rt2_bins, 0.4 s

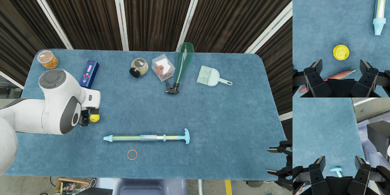R 288 -425 232, 6 25 -97, -97 24 0, 60. L 427 276 100, 0 1 -100, -99 -11 -1, 75. Camera 240 13 813, 38 2 -93, 9 -100 2

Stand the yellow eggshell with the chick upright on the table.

0 128 128 128 128 128 128 74 128 128 128 129 128 127 30
